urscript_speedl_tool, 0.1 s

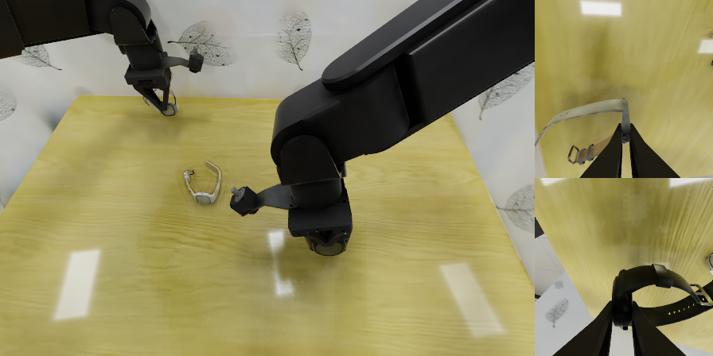R 80 329 100, 28 92 -29, 9 28 96, 18. L -234 368 403, -3 99 -16, 17 -15 -97, 7. Base. Camera 443, -1 86 51, 100 1 0

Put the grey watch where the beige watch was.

speedl(in_tool([0.000, 0.000, 0.000, 0.00, 0.00, 0.00]), a=5) # right
rq_move(255) # right
speedl(in_tool([0.078, 0.047, 0.008, 0.05, -0.04, -0.06]), a=5) # left
rq_move(255) # left
set_base([0.000, 0.000, 0.00])
